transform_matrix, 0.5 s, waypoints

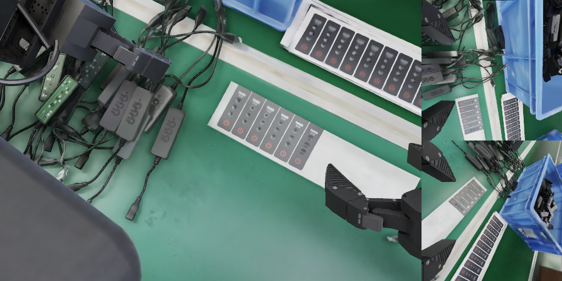R 360 -180 122, 32 60 -74, 76 -62 -17, 108. L 321 140 110, 38 -22 -90, -9 -97 21, 108. Camera 138 -98 750, 20 13 -97, 57 -82 1
right matrix: 0.563 0.762 0.320 0.360 0.505 -0.624 0.597 -0.180 0.654 -0.174 -0.736 0.122; gripper: 0.108
left matrix: 0.922 -0.087 0.377 0.321 0.000 -0.975 -0.224 0.140 0.387 0.207 -0.899 0.110; gripper: 0.108

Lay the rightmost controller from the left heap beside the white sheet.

right matrix: 0.332 0.940 0.072 0.354 0.881 -0.337 0.332 -0.169 0.336 -0.046 -0.941 0.112
left matrix: 0.991 0.135 -0.004 0.282 0.135 -0.991 0.000 0.082 -0.004 -0.001 -1.000 0.105
